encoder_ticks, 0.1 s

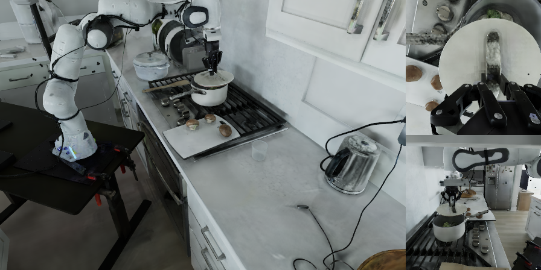R joints 33 26 4 -73 -6 101 55, 581 402 227, 7 -1 -100, 33 94 1, 24. Camera 905 -755 744, -25 76 -61, 95 31 0
2419,2346,2099,1220,1981,3202,2679,24

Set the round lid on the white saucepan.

2437,2369,2113,1259,1966,3191,2636,0
